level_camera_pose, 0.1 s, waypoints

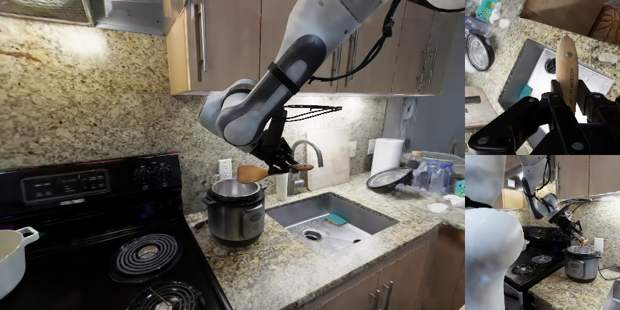R 197 197 636, 81 54 21, -30 70 -64, 22. Camera 537, 0 24 97, 100 1 0
R549549409581554521470570436022

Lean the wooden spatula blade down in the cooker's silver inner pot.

R540549422585544529497560420000
